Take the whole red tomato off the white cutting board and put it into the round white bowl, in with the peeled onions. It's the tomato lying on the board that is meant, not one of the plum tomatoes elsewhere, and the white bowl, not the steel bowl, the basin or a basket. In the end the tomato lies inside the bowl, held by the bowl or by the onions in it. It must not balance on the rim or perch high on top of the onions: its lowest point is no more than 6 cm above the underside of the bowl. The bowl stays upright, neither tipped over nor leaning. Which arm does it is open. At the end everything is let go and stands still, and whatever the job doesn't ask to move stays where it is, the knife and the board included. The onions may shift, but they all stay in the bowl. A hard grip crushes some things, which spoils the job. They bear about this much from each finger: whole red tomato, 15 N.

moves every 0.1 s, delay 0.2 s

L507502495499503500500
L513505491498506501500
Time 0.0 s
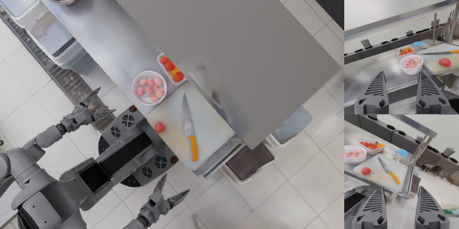C587 R516816190559564549579464451119e459783073 L431830292571541557552524418119e300787187

L524508484496510502494
L533508478495513502494
L542507474494516502492
L547508471493518502495
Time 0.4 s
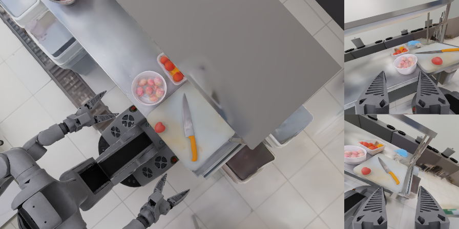C587 R516816190559564549579464451119e459783073 L440835284577546545541520411112e302795195

L551507470494519502492
L551508471494520502494
L550511474494520502491
L549513476494519503494
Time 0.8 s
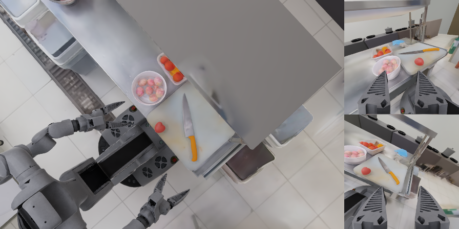C587 R516816190559564549579464451119e459783073 L457840271583552521518511402103e309809214

L544516481495517503493
L540517487495515502500e540513545
L531519492496512501495e531508530
L525516496498509500500
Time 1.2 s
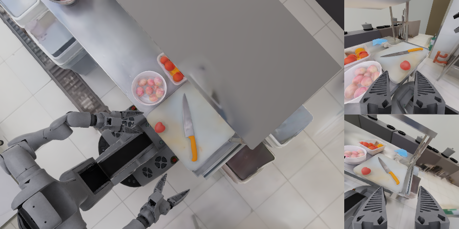C587 R516816190559564549579464451119e459783073 L476848258582557493491501400091e324819238

L516513498499505500500
L510508500
L505504499
L503501500
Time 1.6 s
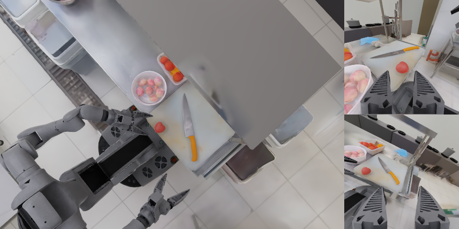C587 R516816190559564549579464451119e459783073 L484855255580557483480498402087e332821246

hold
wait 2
L509504498
L516509496
L523513497500499500495
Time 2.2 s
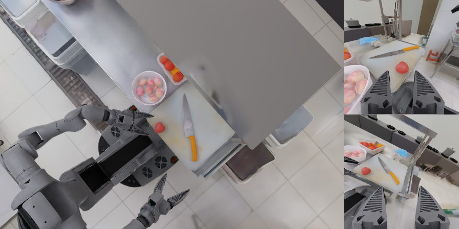C587 R516816190559564549579464451119e459783073 L486856254580557482480497402087e335822246

L527515497501499500495
L525512498501499500495
L521509499500500500495
L515506499500500499495
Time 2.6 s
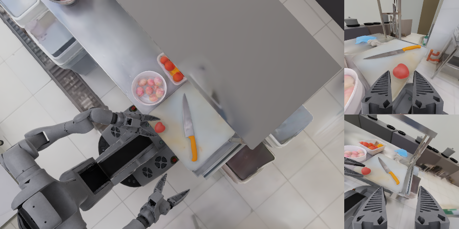C587 R516816190559564549579464451119e459783073 L494862252580557483481498402081e340824246

L510504500500499499495
L504503500500500500495
L502501501500500500495
L501500501501500500495
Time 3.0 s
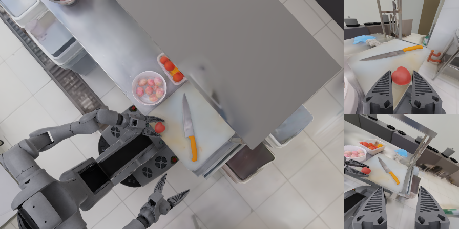C587 R516816190559564549579464451119e459783073 L499864251580557483481497402073e345825246

L500500500500500500495
L500499501500500500495
L500499501500500500495
L500499500500500500495
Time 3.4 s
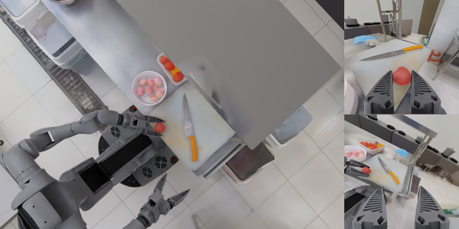C587 R516816190559564549579464451119e459783073 L500864251580557483481498402066e345825246

L499500500500500500495
L499500500500500500495
L499500500500500500509
hold
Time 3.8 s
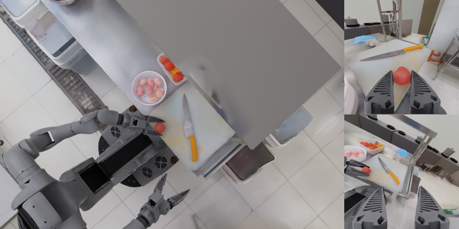C587 R516816190559564549579464451119e459783073 L500864251580557483481498402064e345825246

hold
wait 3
L500493500
L500486501
L500473505501501502500
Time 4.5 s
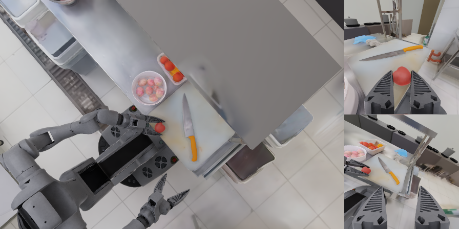C587 R516816190559564549579464451119e459783073 L499864251580557483481497402064e346825248

L499463509502502504500
L496454523503503505500
L491452535503503506500
L487460549504503507500
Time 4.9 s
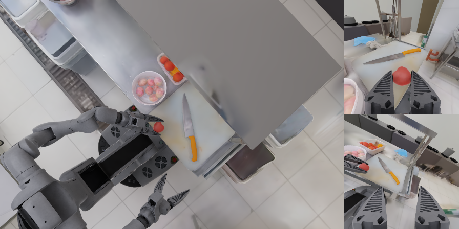C587 R516816190559564549579464451119e459783073 L498854252577561481479497402064e350822255

L484470556505504507500
L482483563505503508500
L480492564504503508500
L480498564504503507500
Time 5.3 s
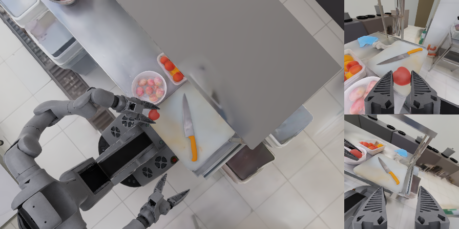C587 R516816190559564549579464451119e459783073 L491841269569569479473497404064e354808277

L480503563504503508500e487450530
L481509556503503507500e490452526
L482511559505502506500
L487516543503502505500
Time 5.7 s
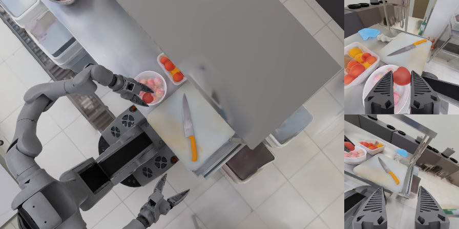C587 R516816190559564549579464451119e459783073 L483843290559577477467497406064e351792289

L492515531502501504500
L496512519e500482507
L498508511e497483506
L498502512
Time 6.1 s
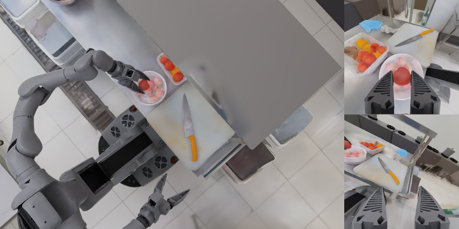C587 R516816190559564549579464451119e459783073 L478851304553581477465497407064e351782293

L500500506
L501500503
L501500502
hold
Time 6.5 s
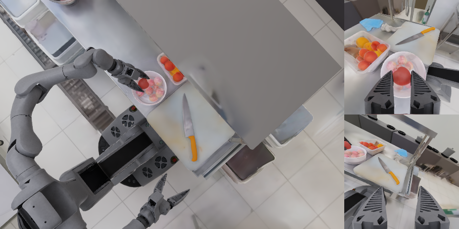C587 R516816190559564549579464451119e459783073 L477852307553582478465498406064e350779294

hold
L501502501
L501504501
L501505500
L501506499e500492503
L501507498e499490503
